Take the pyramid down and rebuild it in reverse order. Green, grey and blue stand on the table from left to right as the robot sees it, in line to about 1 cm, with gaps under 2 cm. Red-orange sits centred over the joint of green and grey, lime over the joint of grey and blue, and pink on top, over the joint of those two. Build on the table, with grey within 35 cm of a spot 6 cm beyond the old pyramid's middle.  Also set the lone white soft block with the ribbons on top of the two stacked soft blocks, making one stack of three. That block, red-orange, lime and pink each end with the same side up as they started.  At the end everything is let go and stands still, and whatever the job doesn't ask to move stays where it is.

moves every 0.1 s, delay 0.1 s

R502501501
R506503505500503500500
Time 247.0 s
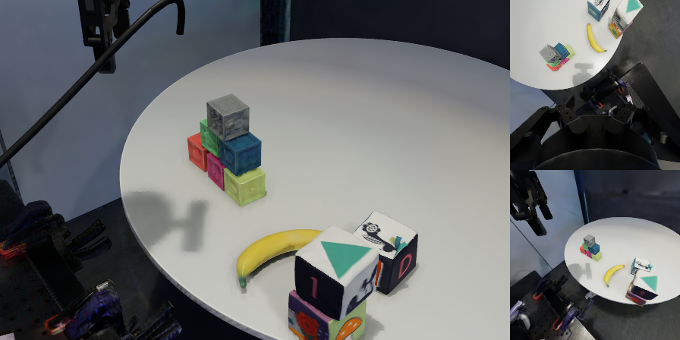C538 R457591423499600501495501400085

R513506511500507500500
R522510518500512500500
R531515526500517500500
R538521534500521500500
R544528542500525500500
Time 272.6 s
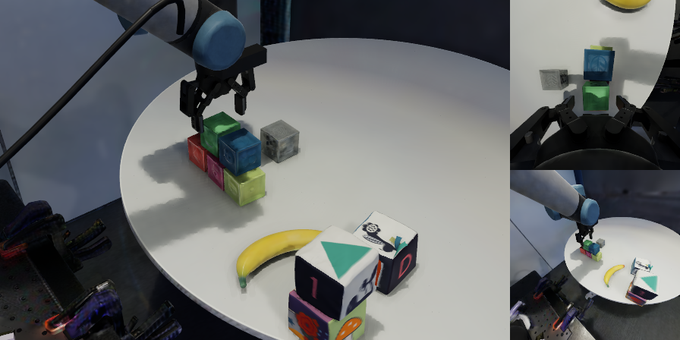C538 R485657481501600500422500438085

R499518499
R499516499
R499513499
R499511499
R499508499500500501460
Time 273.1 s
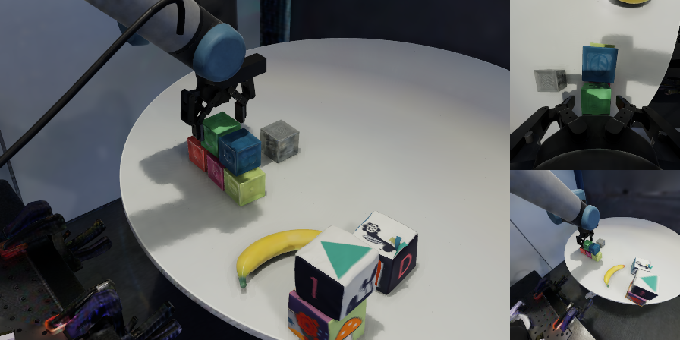C538 R485660481501600500422500437085

R499506499500500501460
R499505499500500501460
R499505499
R500504499500500500460
R500503499500500500460
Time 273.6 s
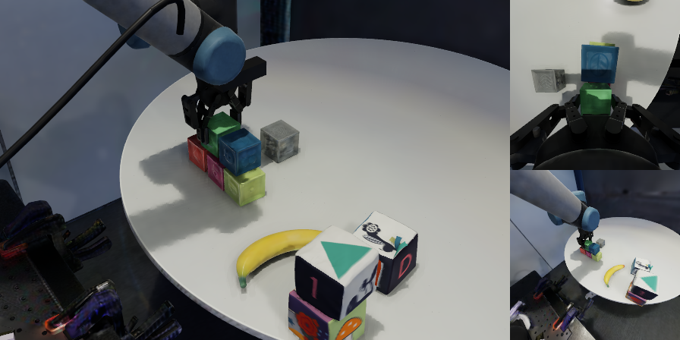C538 R485661481500600500422500437049

R500502499500500500460
R500501499500500500460
R500501500500500500460
R500500500500500500460
hold
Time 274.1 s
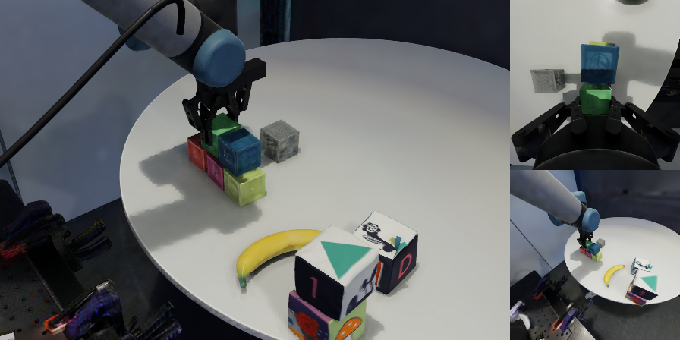C538 R485662481500600500422500437046

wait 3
R500494499
R500488499
R500482499
R500477500
R501473501
R501472501
R502476501
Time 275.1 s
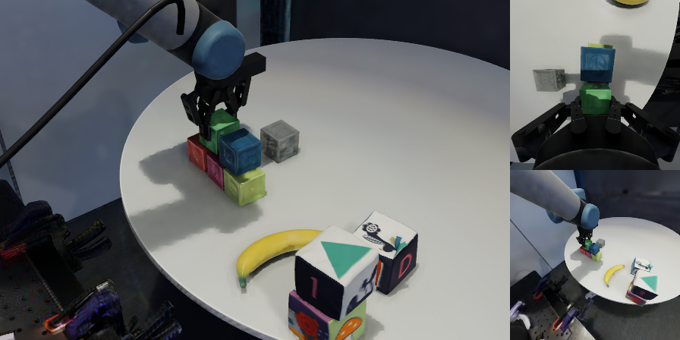C538 R484658481499600500422499437046

R502482502
R502487502
R502490502
R502492502
R502493502
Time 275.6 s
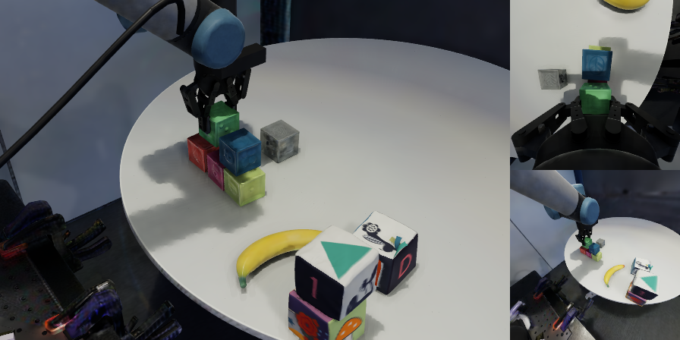C538 R484655481499600500422499437046

R502493502
R501495501
R501497501
hold
hold
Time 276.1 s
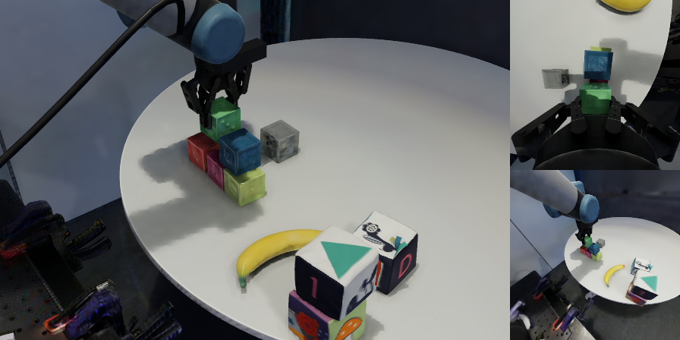C538 R485653481500600501422501437046

hold
hold
R499502499
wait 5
R503502504
R507502510
R510502514
R513502518
R514502520
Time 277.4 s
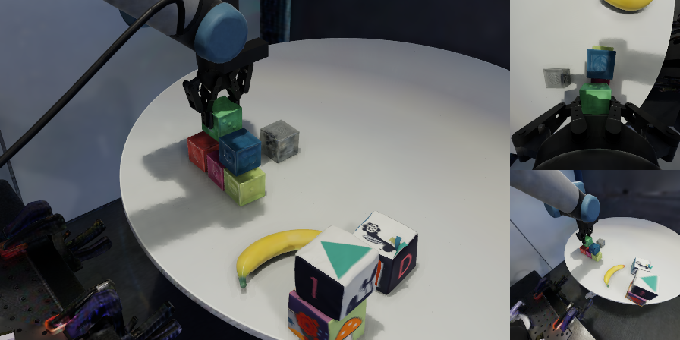C538 R486653483500600500422500437046

R515502521
R515502521
R514502520
R515502520
R515502520
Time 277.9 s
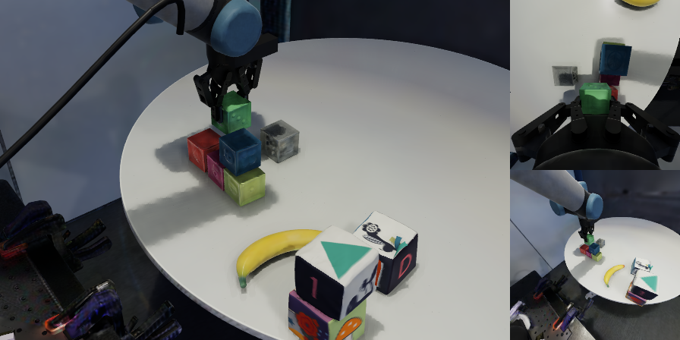C538 R490654489500600500422500437046

R515502520
R515502521
R515502521
R515502521499501500490
R515502521
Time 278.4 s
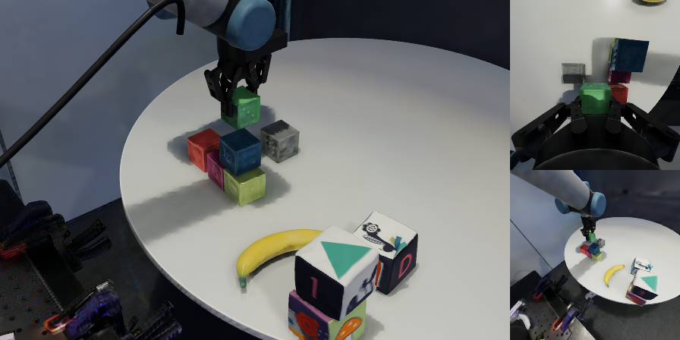C538 R495655495500600500422500437046

R514502520
R514503520
R514503519
R514506519
R514508519
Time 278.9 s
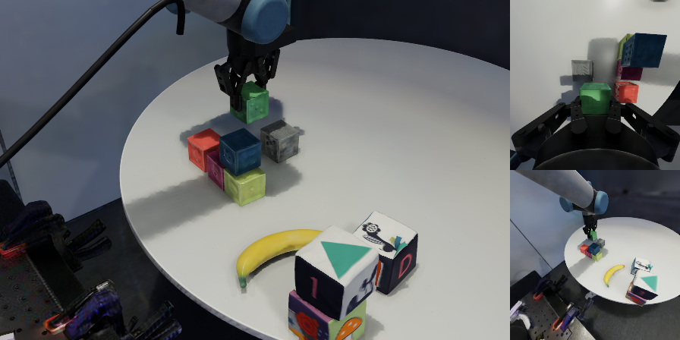C538 R499656501500600500422500438046

R513511517
R512514516
R509517513
R508520511
R506522508
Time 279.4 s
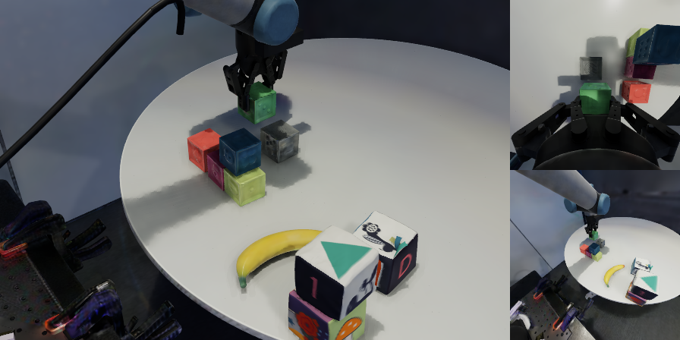C538 R502660505500600499422500438046

R504523506
R503524504
R502524503
R502525502
R501524501
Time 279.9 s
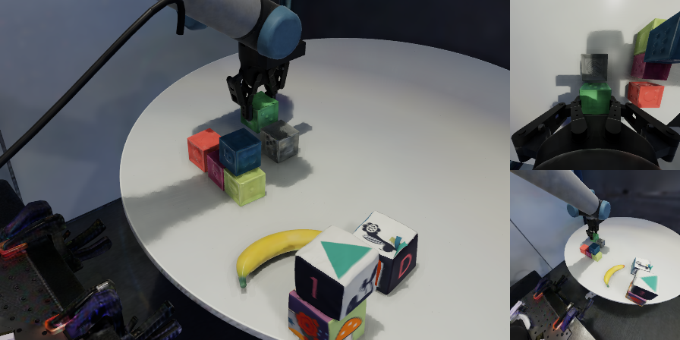C538 R503666506500600500422500438046

R500523501
R500521501
R500518500
R500515500
R499511500
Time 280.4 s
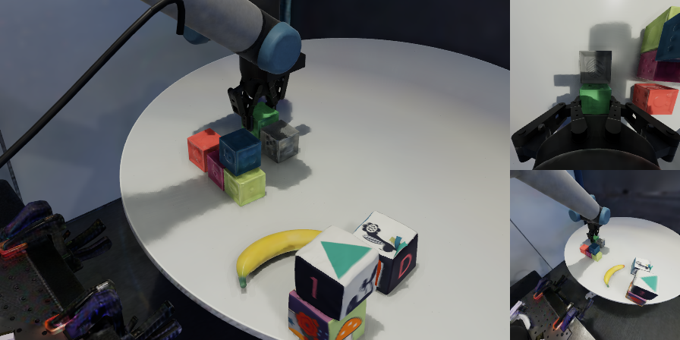C538 R503672506500600500422500438046

R499508500
R499506500
R499504500
R500502500500501501540
R500501500500501501540
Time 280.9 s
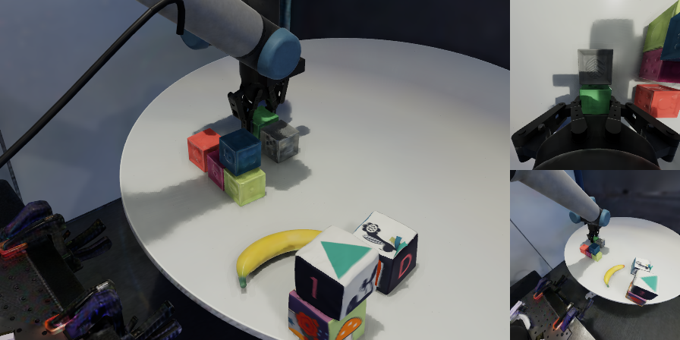C538 R503674506500600500422500438046

R500499500500500500540
R500498500500500500540
R501491500500500500539
R501485500500500500524
R501479500501500500510
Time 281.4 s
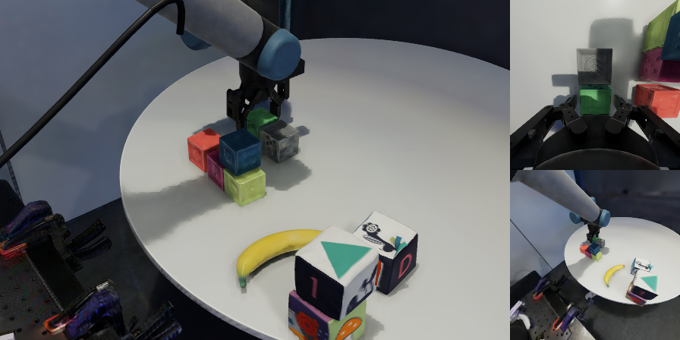C538 R503674506500600499421499438085

R501474501
R502471501
R502470501
R503470501
R503476501
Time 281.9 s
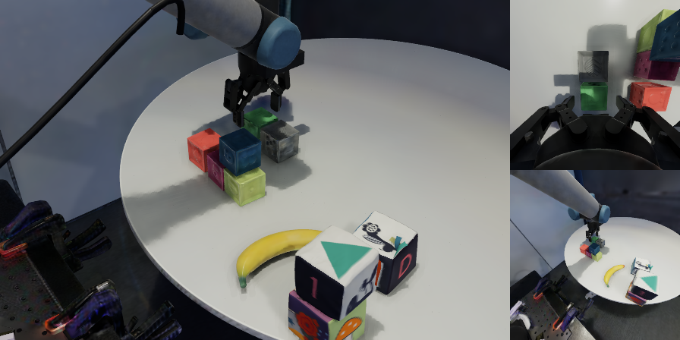C538 R502668506499600500422499438085

R503481501
R503486501
R503490501
R503491501
R503493501
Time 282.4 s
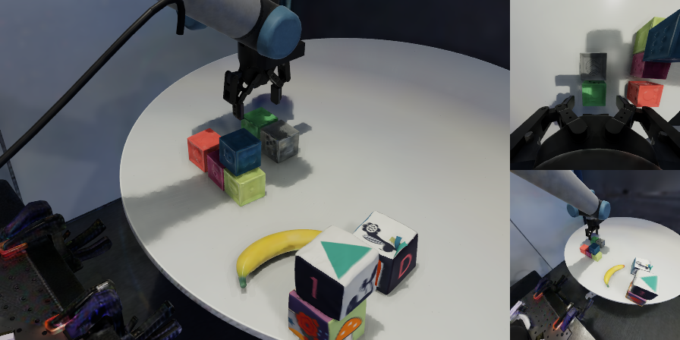C538 R502665506500600500421500438085

R502495501
R502497501
hold
hold
hold
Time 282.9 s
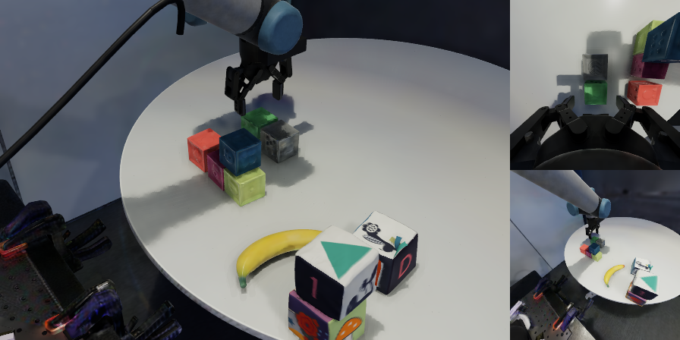C538 R503663506500600501421500438085

R499502500
R499502500
R499502500
R499502500
R499502500
R499502500
R499495488
R496479458499502500500
R489460421499503500500
R480446388500504500500
R481453404500504500500
R474456400500504500500
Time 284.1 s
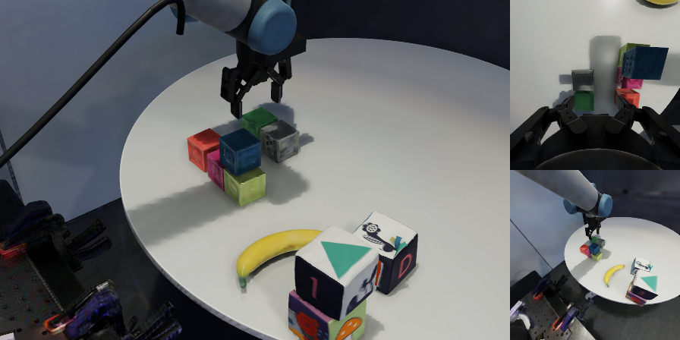C538 R501654488500600500420500440085

R474467419500503500500
R479477441
R486485462
R492492479
R496495489
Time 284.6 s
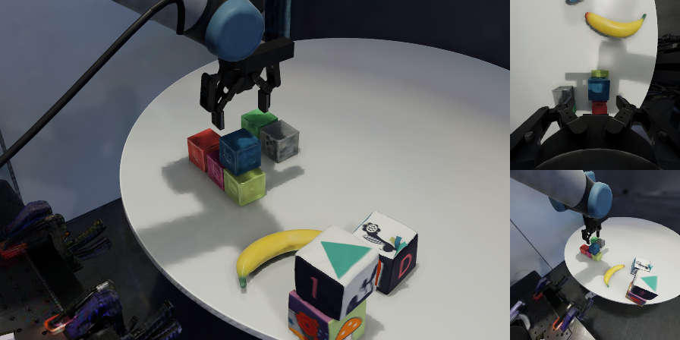C538 R494646469499600500419499442085

R498497495
R499498497
R500498498
hold
hold
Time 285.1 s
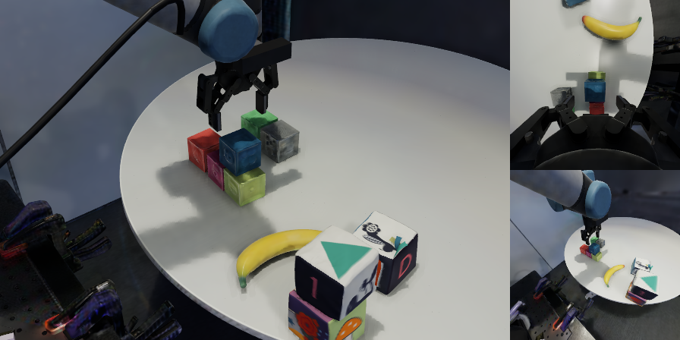C538 R494645467500600500418500442085

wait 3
R500507501
R500513501
R500519501500501500500
R499523501
R499526500
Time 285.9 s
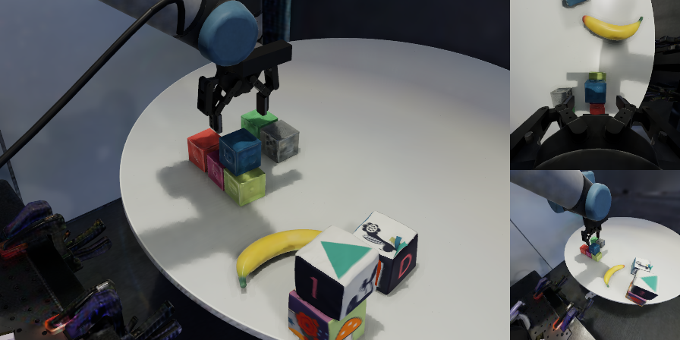C538 R494648467500600500418500442085

R499527500500502500500
R498528500
R498523500
R498522500
R498522500
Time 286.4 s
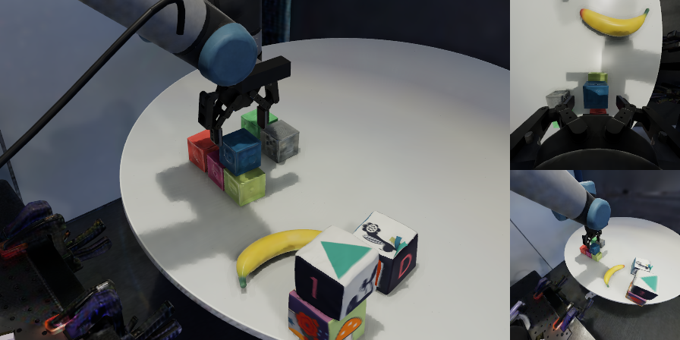C538 R494654467501600500417501444085

R498522500
R499522500
R499519500
R499516500
R498513500
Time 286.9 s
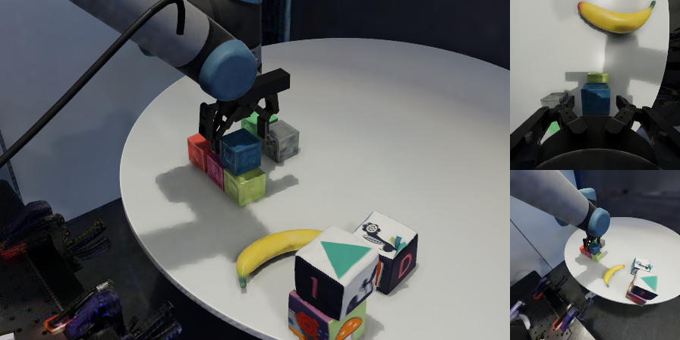C538 R494659467501600500417501444085

R498510500
R498508500499500501460
R498506500499500501460
R498505500499500501460
R498504501
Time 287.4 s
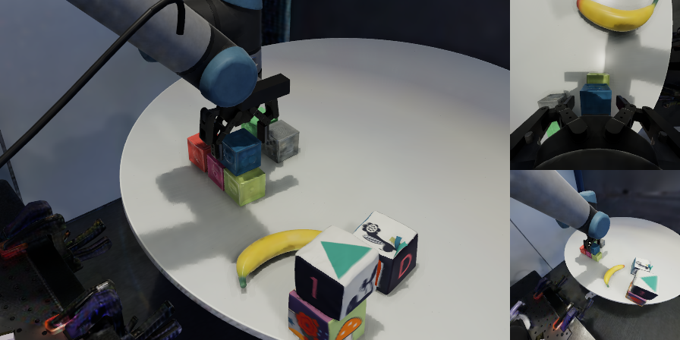C538 R494661467501600500417501444077

R499503501500500501460
R499503501500500501460
R499502501500500500460
R499502501500500500460
R499501500500500500460
